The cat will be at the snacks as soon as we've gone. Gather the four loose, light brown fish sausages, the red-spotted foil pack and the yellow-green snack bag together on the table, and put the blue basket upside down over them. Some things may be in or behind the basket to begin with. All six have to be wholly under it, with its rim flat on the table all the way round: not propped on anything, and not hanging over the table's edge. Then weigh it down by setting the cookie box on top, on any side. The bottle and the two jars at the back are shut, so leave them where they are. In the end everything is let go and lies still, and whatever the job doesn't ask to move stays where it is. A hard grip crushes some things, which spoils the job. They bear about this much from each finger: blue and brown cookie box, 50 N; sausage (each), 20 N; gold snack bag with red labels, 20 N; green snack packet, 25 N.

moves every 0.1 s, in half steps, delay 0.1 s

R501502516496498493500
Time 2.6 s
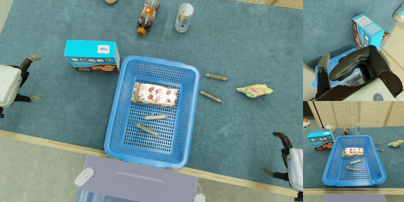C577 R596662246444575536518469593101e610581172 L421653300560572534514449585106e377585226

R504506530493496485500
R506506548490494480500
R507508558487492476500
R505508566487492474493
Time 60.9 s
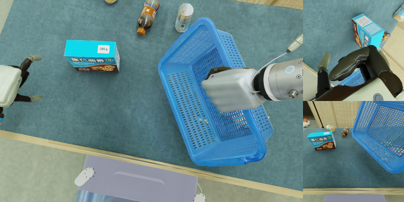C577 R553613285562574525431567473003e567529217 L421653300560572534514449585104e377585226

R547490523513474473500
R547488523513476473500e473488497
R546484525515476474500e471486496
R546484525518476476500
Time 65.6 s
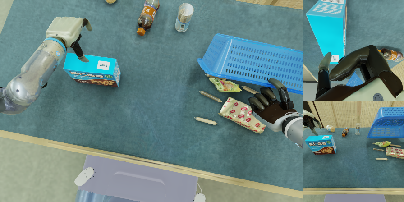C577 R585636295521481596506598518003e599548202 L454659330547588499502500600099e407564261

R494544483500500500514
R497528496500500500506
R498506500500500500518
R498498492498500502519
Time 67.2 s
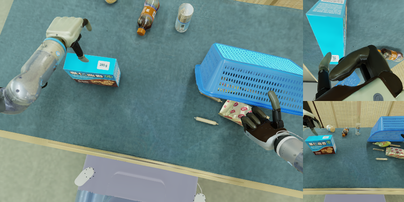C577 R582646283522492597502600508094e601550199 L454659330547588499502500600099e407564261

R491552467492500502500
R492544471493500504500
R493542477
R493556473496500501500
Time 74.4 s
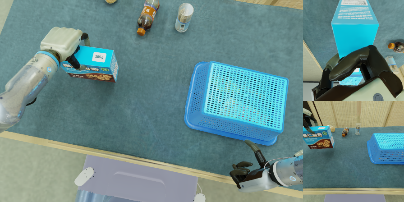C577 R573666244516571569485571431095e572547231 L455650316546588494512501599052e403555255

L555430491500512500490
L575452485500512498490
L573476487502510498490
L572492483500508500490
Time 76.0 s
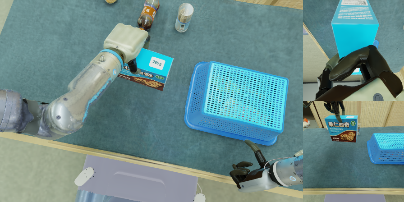C577 R573666244516571569485571431095e572547231 L499638307544588485531500595052e431547262

L549496492
L547496493502504500490
L559496490500506500490
L576494485500508500490
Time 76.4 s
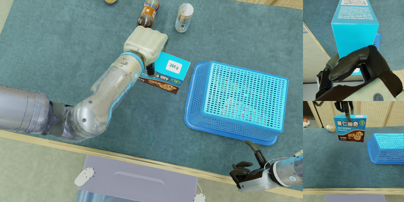C577 R573666244516571569485571431095e572547231 L511637305543588483535500594052e439548262

L551496490
L549496490500504498490
L558496493500506500490
L576494485500508498490
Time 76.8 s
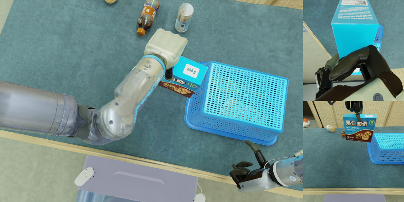C577 R573666244516571569485571431095e572547231 L522636303542589482539500592052e448549262

L553496487
L549496488500504498490
L559496490500506500490
L576494483500508500490
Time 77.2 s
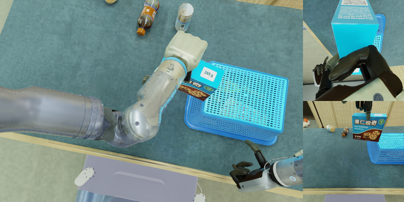C577 R573666244516571569485571431095e572547231 L534636300542589480543500590052e456550260

L551496488
L549496490500504498490
L561496490500506498490
L578494482500508498490
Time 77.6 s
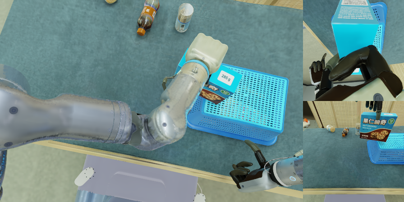C577 R573666244516571569485571431095e572547231 L545635298541589478547500588052e463552258

L553496487500506498490
L549496490500504498490
L559496490500506500490
L578494480497508496490
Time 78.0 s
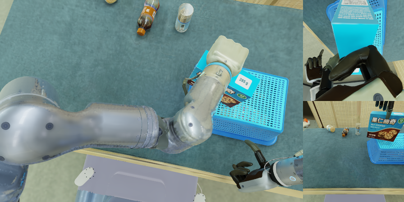C577 R573666244516571569485571431095e572547231 L557635296539589477551500586052e471556255

L553494487497504496490
L547498491500504498490
L551500492500506500490
L558500484497506496490
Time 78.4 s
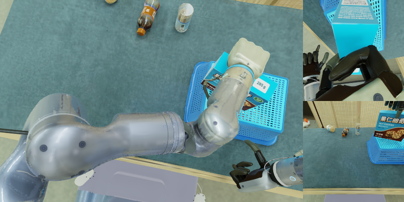C577 R573666244516571569485571431095e572547231 L568634294538589475555500584052e478560250

L549498488
L525500495
L517508494500504498490
L514516499
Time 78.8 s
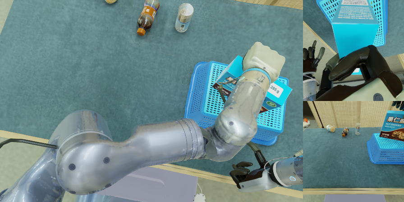C577 R573666244516571569485571431095e572547231 L575635292538589474557500582052e484565247

L514516497500504498490
L512512498
L512510498500504498490
L508508500
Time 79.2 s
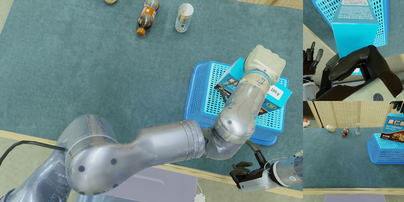C577 R573666244516571569485571431095e572547231 L577638291538589473559500581052e485568246

L506508499
L502510502
L500508502
L500506502
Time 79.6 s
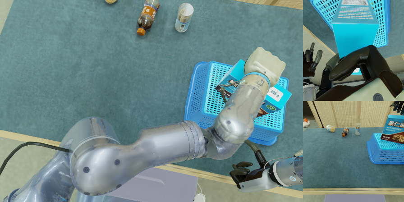C577 R573666244516571569485571431096e572547231 L578640291538588472559500580052e485570245

L501502504500500500539
L500500502500500500539
L500498502500500498529
L500502500498500500508
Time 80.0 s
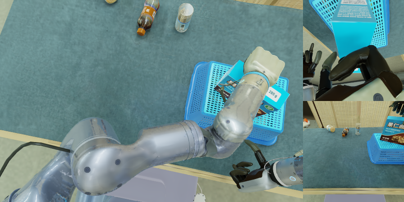C577 R573666244516571569485571431096e572547231 L578640291538588473559499580077e485570245

L500502500498500500505
hold
hold
hold
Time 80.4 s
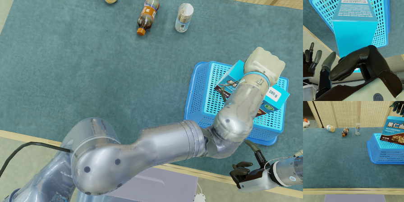C577 R573666244516571569485571431096e572547231 L578640291538588472559500580080e485570245

hold
hold
hold
L498480500
L498460500
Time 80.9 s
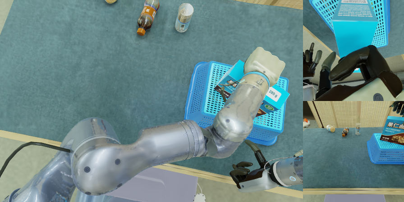C577 R573666244516571569485571431096e572547231 L578640291538588472560500580080e485569246

L484438501
L469428498
L447450502
L431478504
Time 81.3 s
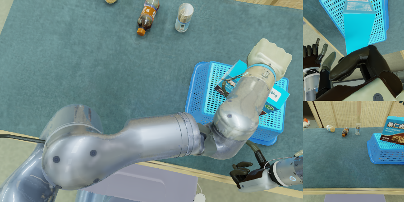C577 R573666244516571569485571431096e572547231 L574628291539588471560500580080e479560249

L423496501
L425494503
L425494503
L423494503
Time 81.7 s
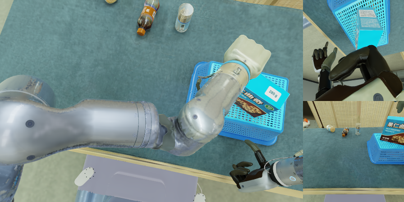C577 R573666244516571569485571431096e572547231 L560626291539588471559500580080e467552256

L425494503
L427494502
L427494500
L431494500
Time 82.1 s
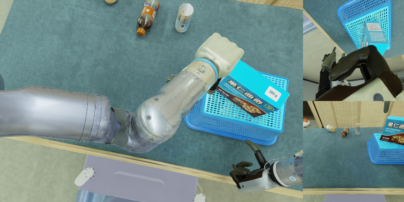C577 R573666244516571569485571431096e572547231 L545625291538588472559500580080e454547259

L439494500
L451494500
L462496502
L476496501
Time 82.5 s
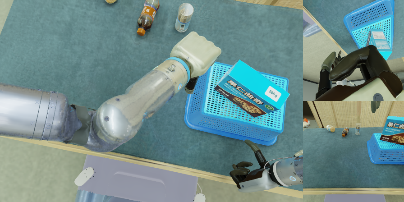C577 R573666244516571569485571431096e572547231 L533624291538588472559500580080e444544260

L482498500
L483496497
L481498498
L485498499
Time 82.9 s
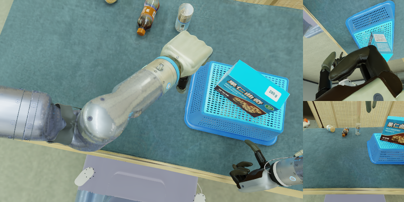C577 R573666244516571569485571431096e572547231 L529623292538588472559500581080e440543260

L485498499
L485498499
L485498499
L492498500
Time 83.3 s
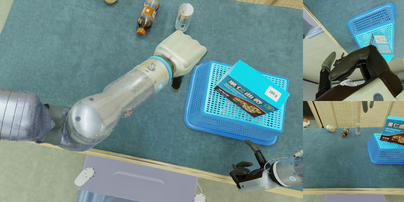C577 R573666244516571569485571431096e572547231 L525623292538588472559500581080e437542260

hold
hold
hold
hold
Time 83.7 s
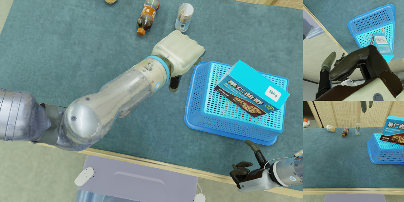C577 R573666244516571569485571431096e572547231 L525623292538588472559500580080e436542259

hold
hold
hold
hold
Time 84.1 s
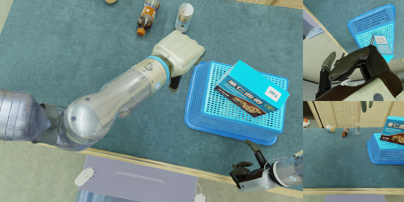C577 R573666244516571569485571431096e572547231 L525623292538588472559500580080e436542259

hold
hold
hold
hold
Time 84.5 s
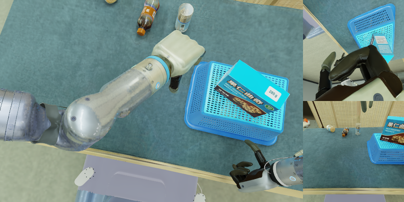C577 R573666244516571569485571431096e572547231 L525623292538588472559500580080e436542259

hold
hold
hold
hold
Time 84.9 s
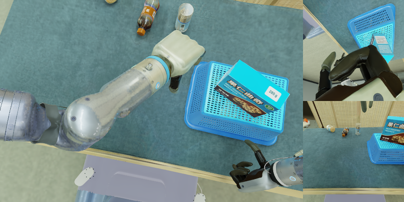C577 R573666244516571569485571431096e572547231 L525623292538588472559500580080e436542259

done
